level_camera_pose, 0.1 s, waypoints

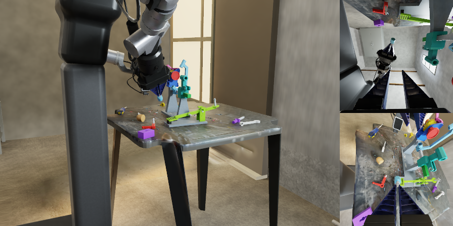R -43 184 1170, 7 69 72, 88 -39 29, 8. L -69 124 1320, 34 15 -93, 94 1 34, 33. Camera 325, 0 22 98, 100 0 0
R489546543507569572588461529008 L483531580534515407594501534033

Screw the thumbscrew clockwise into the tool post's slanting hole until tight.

R489542548497553585577447536000 L483531580533515407594501534032
